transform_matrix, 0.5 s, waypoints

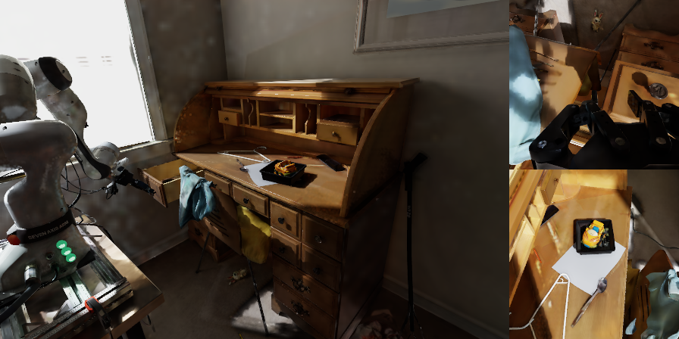R 450 389 283, 63 -30 -72, 11 95 -31, 44. Camera -43 -804 847, 69 62 -38, 65 -76 -6
matrix: -0.771 0.106 0.628 0.450 -0.116 0.946 -0.302 0.389 -0.626 -0.305 -0.718 0.283; gripper: 0.044

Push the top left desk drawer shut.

matrix: -0.726 0.084 0.683 0.522 -0.150 0.950 -0.275 0.405 -0.671 -0.302 -0.677 0.271
